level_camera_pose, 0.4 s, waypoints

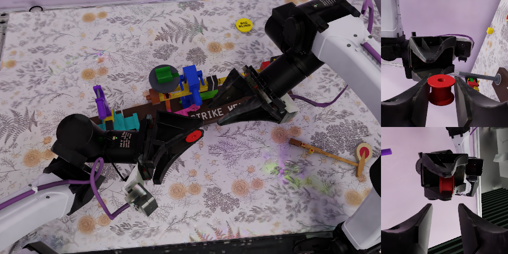R 48 541 278, -74 51 -43, 44 -12 -89, 35. L 4 556 249, 99 -8 -7, 7 99 -14, 29. Camera 813, -1 91 42, 100 1 0
R512635320426551457544488411035 L501639312599492493507599486029

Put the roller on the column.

R513636319427553457543487411036 L501639312599492492507599486000
